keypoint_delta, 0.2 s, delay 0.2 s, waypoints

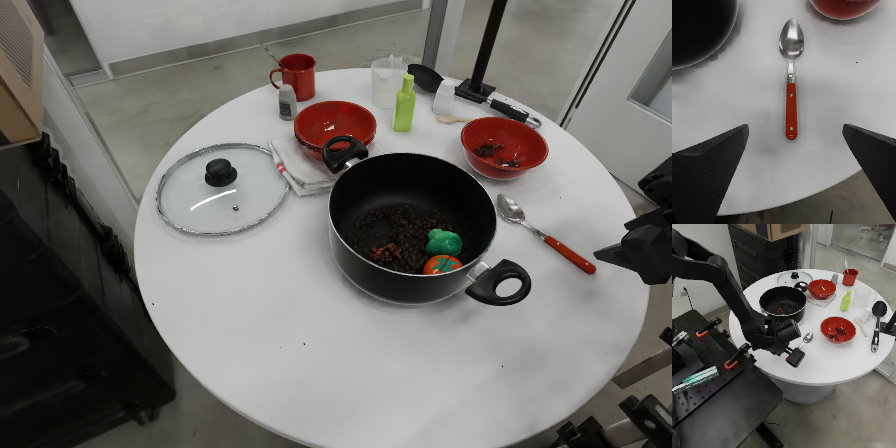R 406 436 342, -34 85 41, 79 2 61, 86. Camera 519, 0 76 65, 100 0 0

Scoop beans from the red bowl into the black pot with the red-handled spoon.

R504479496497501495504502501
